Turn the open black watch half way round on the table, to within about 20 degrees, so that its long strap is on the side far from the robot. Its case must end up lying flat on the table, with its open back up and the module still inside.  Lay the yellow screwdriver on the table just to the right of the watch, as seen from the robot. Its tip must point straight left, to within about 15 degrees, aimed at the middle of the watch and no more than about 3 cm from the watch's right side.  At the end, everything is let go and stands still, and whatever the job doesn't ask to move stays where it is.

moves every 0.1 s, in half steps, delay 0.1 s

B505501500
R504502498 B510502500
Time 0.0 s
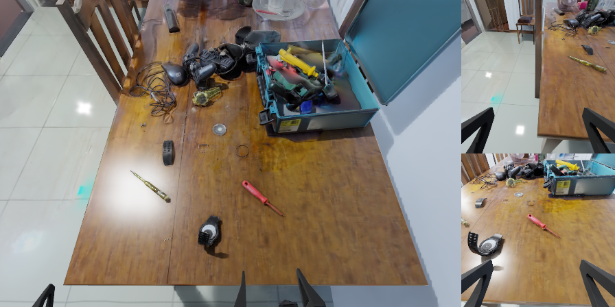C561 R518627255496536593600500504099e534625135 L404627248494535593600499507099e401625127

R504502498 B515503500
R504502498 B518504500
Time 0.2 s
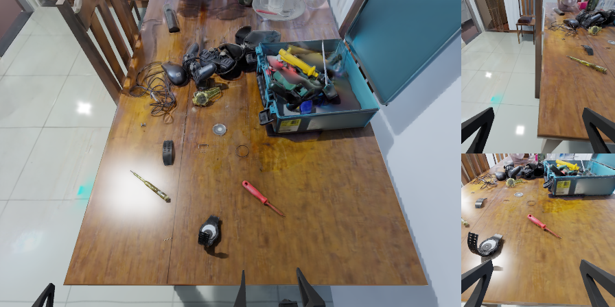C561 R518627255496536593600500504099e534625136 L404627248494535593600499507099e401625127

R504502498 B520505500
R504502498 B520506500
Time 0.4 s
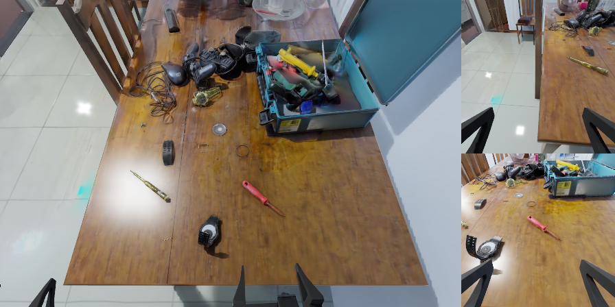C561 R517627257496536593600500504099e534625138 L404627251494535593600499507099e401625130

B520506500
B520506500
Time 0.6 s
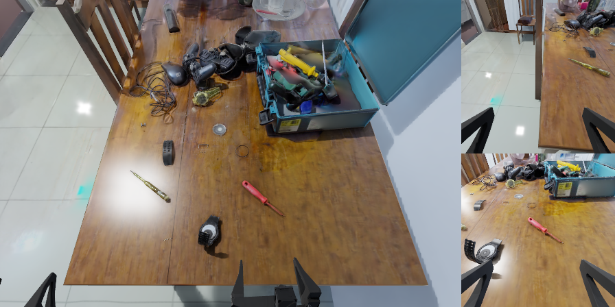C561 R517627260496536593600500504099e533625140 L403627253494535593600499507099e400625132

B520506500
B520506500
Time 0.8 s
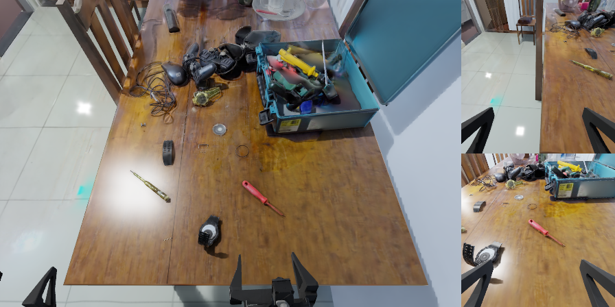C561 R516627262496536593600500504099e532625142 L403627255494535593600499507099e399625134

B520506500
B520506500
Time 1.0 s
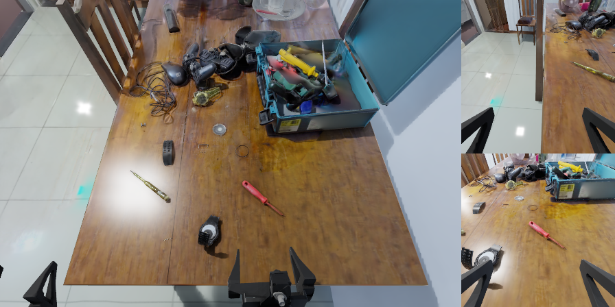C561 R515627265496536593600500504099e532625145 L402627258494535593600499507099e399625137

B520506500
B520506500
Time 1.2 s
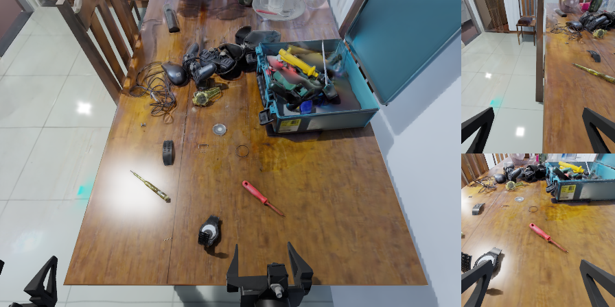C561 R515627267496536593600500504099e531625147 L401627260494535593600499507099e398625139

B520506500
B520506500
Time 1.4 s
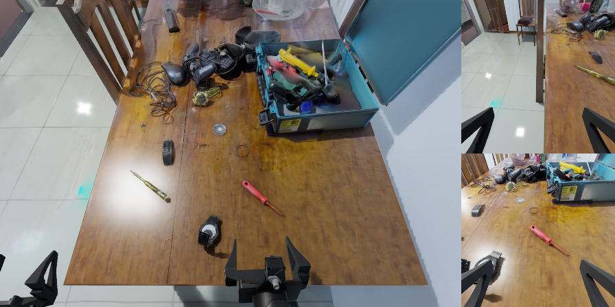C561 R514627269496536593600500504099e530625150 L401627263494535593600499507099e397625142

B520506500
B520506500
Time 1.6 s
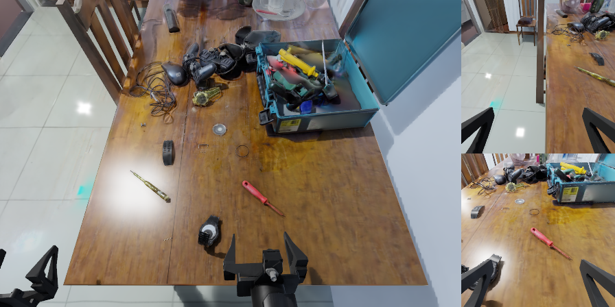C561 R513627272496536593600500504099e529625152 L400627265494535593600499507099e397625144

B520506500
B520506500
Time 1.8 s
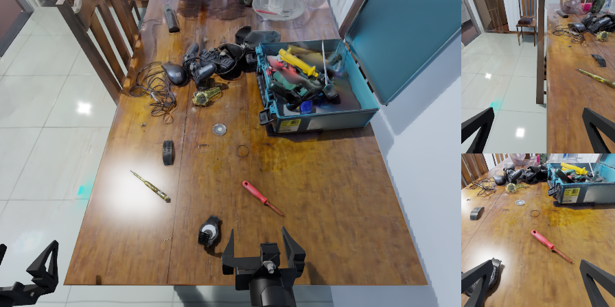C561 R513627274496536593600500504099e529625154 L399627267494535593600499507099e396625146

B520506500
B520506500
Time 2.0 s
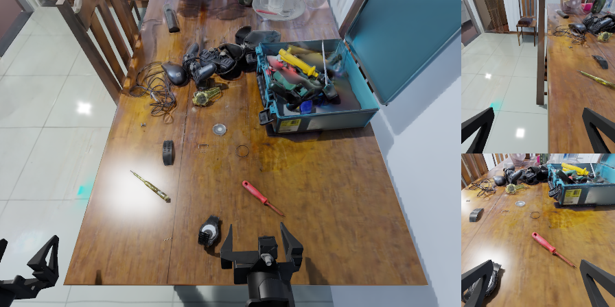C561 R512627277496536593600500504099e528625157 L399627270494535593600499507099e395625149

B519506500
B520506500
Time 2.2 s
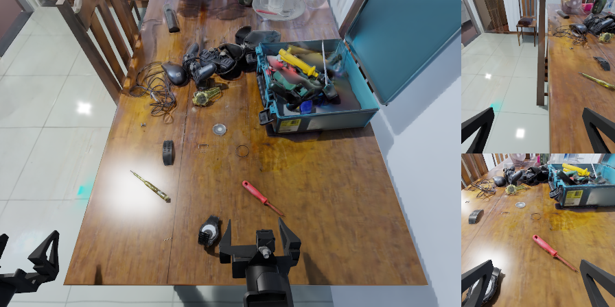C561 R511627279496536593600500504099e527625159 L398627272494535593600499507099e395625151

B520506500
B520506500
